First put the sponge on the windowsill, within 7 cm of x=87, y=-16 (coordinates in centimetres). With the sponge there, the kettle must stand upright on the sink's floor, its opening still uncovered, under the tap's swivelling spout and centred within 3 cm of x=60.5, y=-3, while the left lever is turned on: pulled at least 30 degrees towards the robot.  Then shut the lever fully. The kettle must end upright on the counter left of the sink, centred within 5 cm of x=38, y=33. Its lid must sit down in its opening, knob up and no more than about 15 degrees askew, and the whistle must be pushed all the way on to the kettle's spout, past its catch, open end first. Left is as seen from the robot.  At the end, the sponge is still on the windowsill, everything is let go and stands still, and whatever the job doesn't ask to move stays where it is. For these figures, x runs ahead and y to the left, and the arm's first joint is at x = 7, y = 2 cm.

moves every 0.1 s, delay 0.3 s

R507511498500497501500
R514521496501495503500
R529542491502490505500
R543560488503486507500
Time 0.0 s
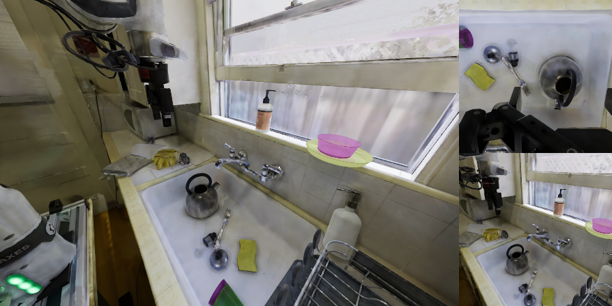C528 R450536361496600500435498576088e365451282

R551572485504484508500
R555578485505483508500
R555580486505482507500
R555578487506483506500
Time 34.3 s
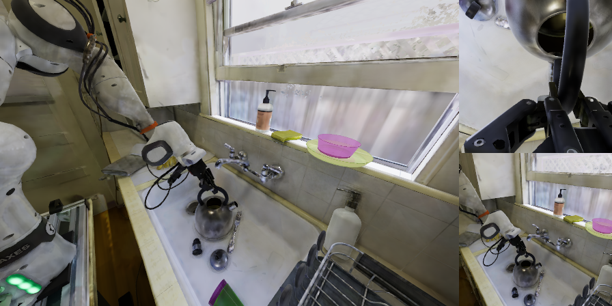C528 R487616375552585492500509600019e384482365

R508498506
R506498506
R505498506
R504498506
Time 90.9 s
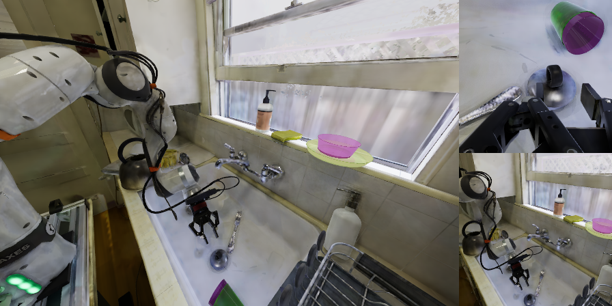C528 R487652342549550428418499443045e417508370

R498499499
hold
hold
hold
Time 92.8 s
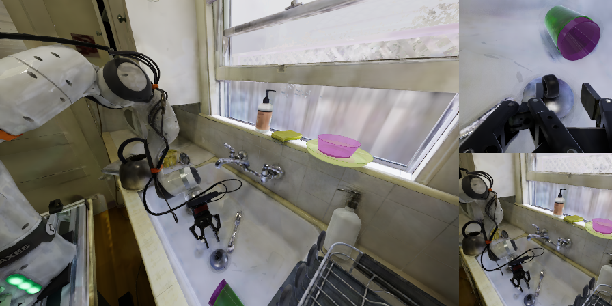C528 R490653334545549425414500448045e421510368

R508514506
R507512507501498500460
R506512505501499500460
R506512504501499500460
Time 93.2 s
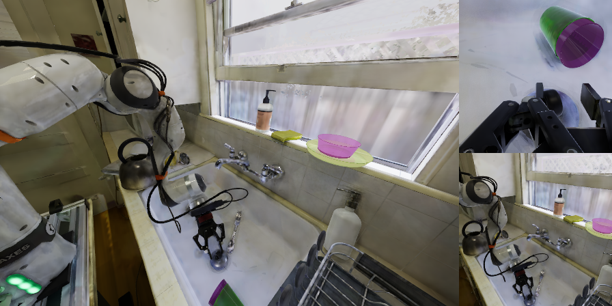C528 R493656330543549424413500450043e424513367

R506512502501499500469
R505512502501499500478
R505511501501499501484
R505511501501499501484
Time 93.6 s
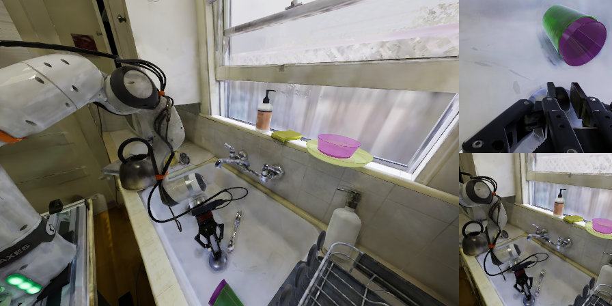C528 R493656331544549424413500450016e424513367

R504511501501499501484
R504511501
R504511501
R504511501
R504511501
R504511501
R504511501
R504511501
R504511501
R504511501
R504511501
R500493504
R497474506
R482452515500498502490
R468431522500498502490
R450420529499497503490
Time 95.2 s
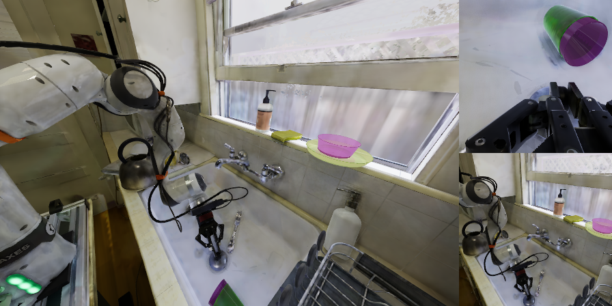C528 R493656332544549425414500450016e422511367

R438415531498497504490
R430417530498497506490
R427420528499498506490
R429421525499498507490
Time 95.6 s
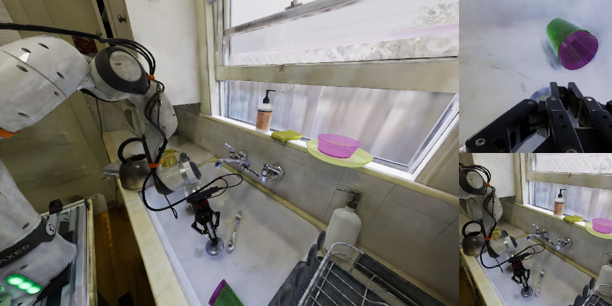C528 R485640341548549427416502446016e415498366

R432421523500497507490
R435421523501497507490
R436421522501496506490
R437421522502496506490
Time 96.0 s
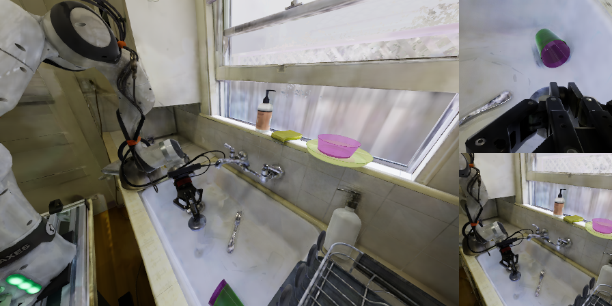C528 R466620353550550429418499442016e402479359

R437422522502496506490
R438422522502495506490
R439423522502495506490
R440425524502495506490
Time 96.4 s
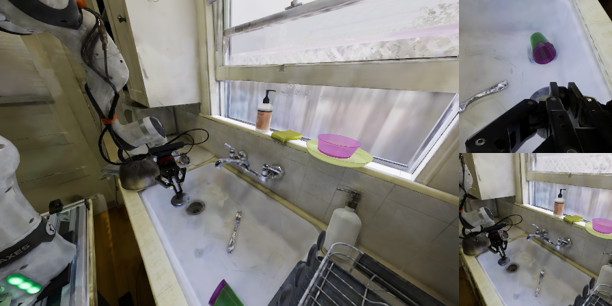C528 R446597365552554434422499437016e392462344

R440428525502495506490
R439431528502495506490
R439433532502495507490
R437437536503495507490
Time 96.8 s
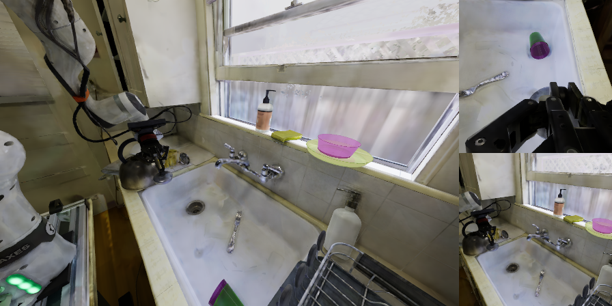C528 R431579373555557439425500433016e386455332

R436440539503496507490
R434447543503496507490
R433452546503496507490
R431461550504497507490
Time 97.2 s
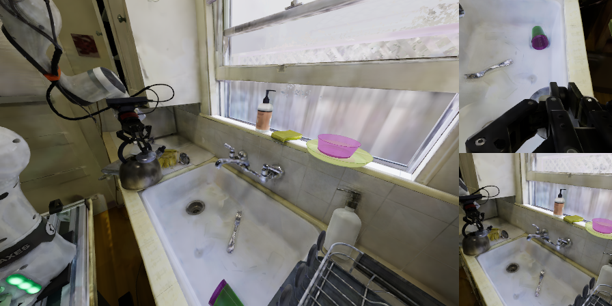C528 R412561385556562446430501429016e382451324

R430469554504498508490
R430485559503499507490
R430499563502500506490
R447530556496502503490
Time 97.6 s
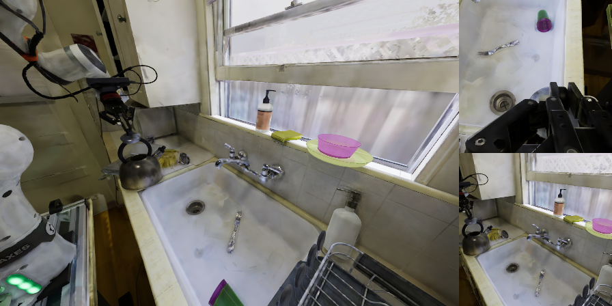C528 R392548399555570455434504425016e378452326

R462555547491503500490
R489576528485504497490e490556581
R508586514481505495490e495560576
R519573504482504495490
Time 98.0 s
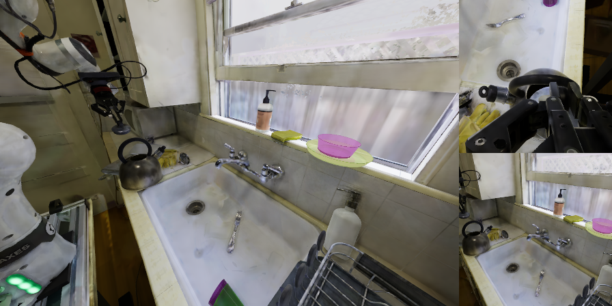C528 R375551415554573459436504423016e373459338

R521556500485504495490
R513528501491503497490
R504506503495502498490
R497499504
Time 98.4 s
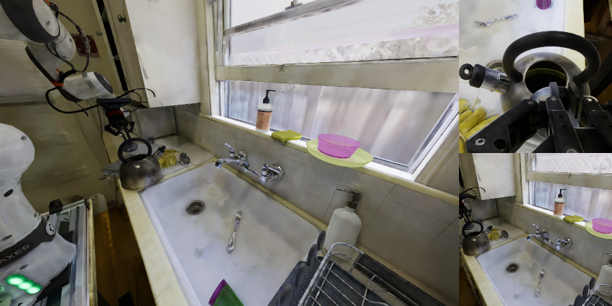C528 R380578416556561444433494426016e371472356

R497499503
R497499502
R497499501
R498499500
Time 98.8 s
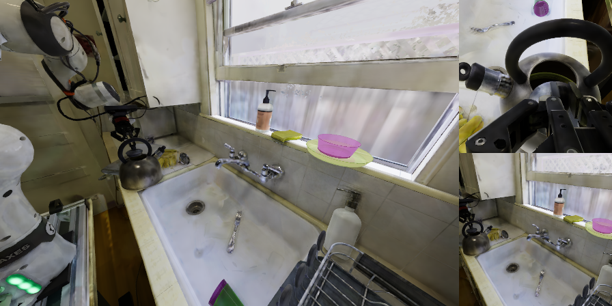C528 R381579417557559443433494426016e371476360

hold
hold
hold
hold
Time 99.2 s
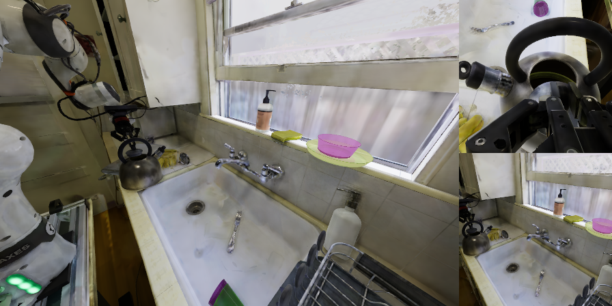C528 R380578417557559442432493427016e371476360

hold
hold
hold
hold
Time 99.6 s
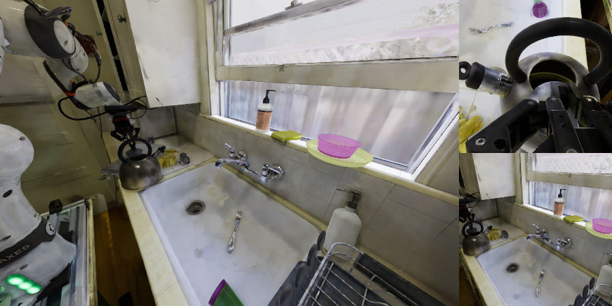C528 R380578417557558442432493427016e371477361

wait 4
R509500494502501503490
R517500487505502505490
R524502482507502507490
R527503478508501508490
R524505477507500506490
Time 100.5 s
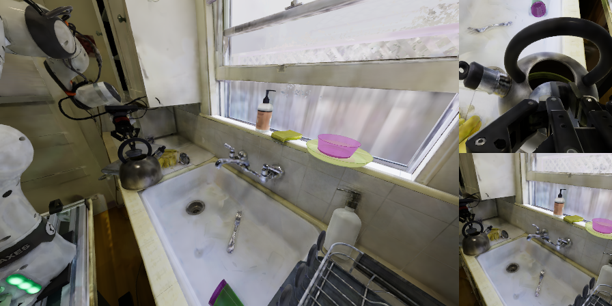C528 R382578416554560441431492428016e373475359

R520507477506500504490
R514509480505499503490
R511510483504498502490
R508513486502498500490
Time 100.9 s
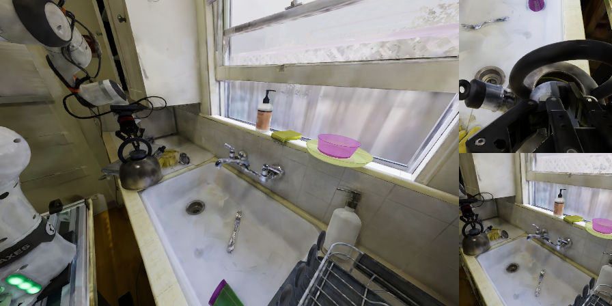C528 R389578412550564442429491430016e377470355

R507515489500498499490
R504518493498498496490
R502520496495497493490
R500523497492497490490
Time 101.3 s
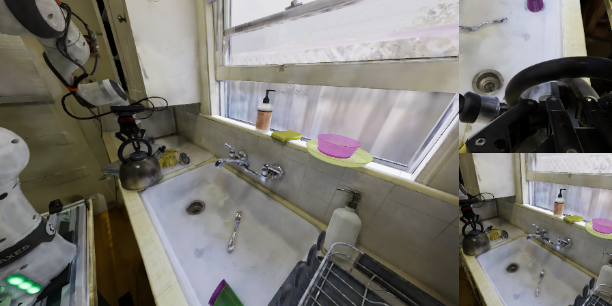C528 R391578409550564442430491430016e378468353

R497525501490497487490
R499520504493498488490
R500513506496499491490
R501513505500500494490
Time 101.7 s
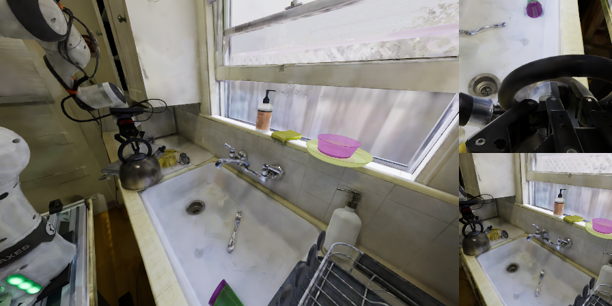C528 R390582407555556438431489428016e376471356

R502513504501500496490
R502513504502500496490
R502513504502500496490
R502513504502500497490
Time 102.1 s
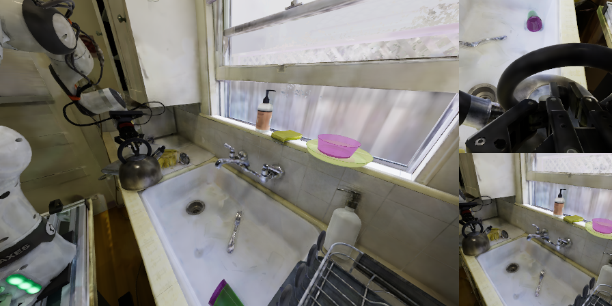C528 R390581407557552437431489429016e375475359

R502513504502500497490
R501507502501500498490
R500500500500500500490
R500500500500500500516
R500500500500500500516
R500500500500500500516
R500500500500500500508
hold
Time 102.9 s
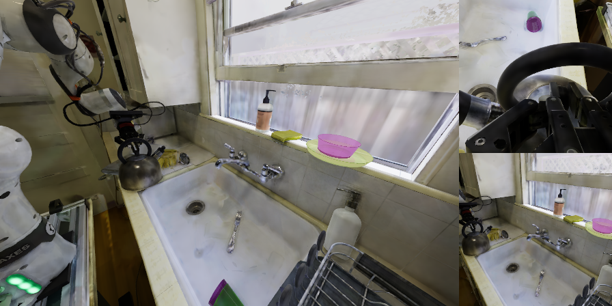C528 R390582407557552436431488429024e375475359

hold
hold
hold
hold
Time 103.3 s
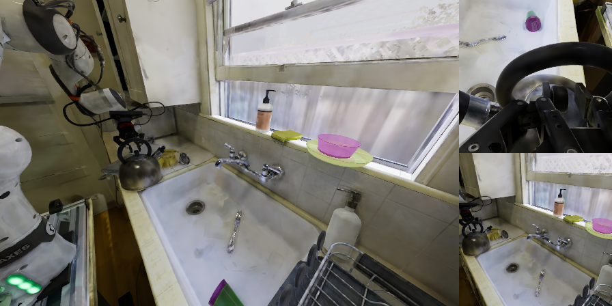C528 R390582407557552436431488429032e375475359

hold
hold
hold
hold
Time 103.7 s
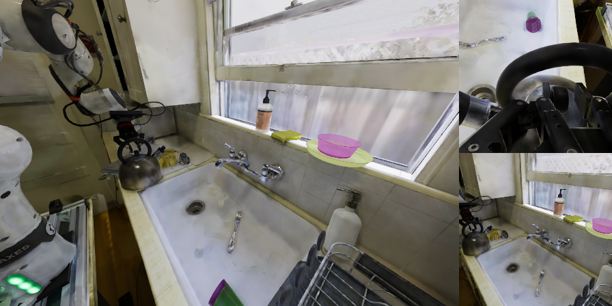C528 R390581407557552436431488429032e374475359

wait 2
R492492509501500499500
R483484519
R474472528502500498519
R467465534501500497519
R467465534500500497535
R470468533499501498526
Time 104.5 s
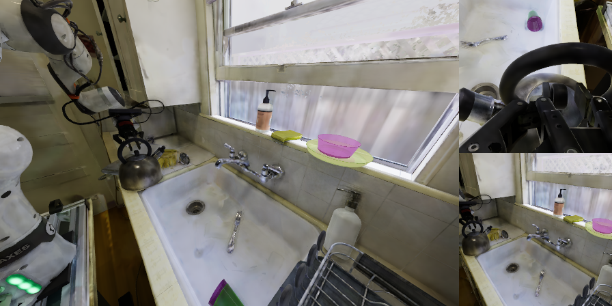C528 R385576412558553438431491428040e372476360

R481482523499501498517
R491495515498502499508
R498503507498502499500
R501505503498502499500
